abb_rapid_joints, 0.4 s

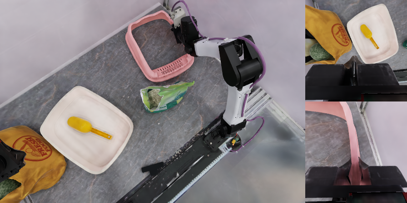R joints -15 122 71 21 7 -12, 528 -471 51, 80 -34 -49, -25 -94 23, 13. L joints -1 96 121 -79 2 7, 362 296 329, 58 -5 -81, -13 -99 -3, 0. Camera 147 -2 801, 21 -16 -96, -62 -78 0
T_ROB_R: MoveAbsJ [-15.2,121.6,71.3,20.7,7.5,-12.0], vmax, fine, tool0;
T_ROB_R: g_MoveTo 13.2;
T_ROB_L: MoveAbsJ [-1.1,96.0,121.2,-79.1,2.2,6.5], vmax, fine, tool0;
T_ROB_L: g_MoveTo 0.0;

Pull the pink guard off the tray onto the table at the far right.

T_ROB_R: MoveAbsJ [-15.7,125.8,70.7,26.5,6.8,-12.2], vmax, fine, tool0;
T_ROB_R: g_MoveTo 0.0;
T_ROB_L: MoveAbsJ [-1.1,96.0,121.2,-79.0,2.2,6.5], vmax, fine, tool0;
